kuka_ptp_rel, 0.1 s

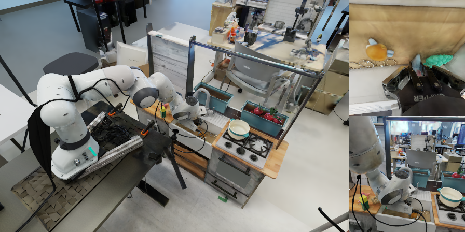R joints -24 87 9 -66 15 169 -42, 684 -211 79, 31 6 -95, -4 100 5, 26. Camera -171 -677 1152, 56 42 -71, 60 -80 0

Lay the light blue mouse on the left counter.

PTP_REL {A1 -0.04, A2 -0.13, A3 0.01, A4 -0.17, A5 -0.01, A6 0.05, A7 -0.01}
GRIP(0.2)
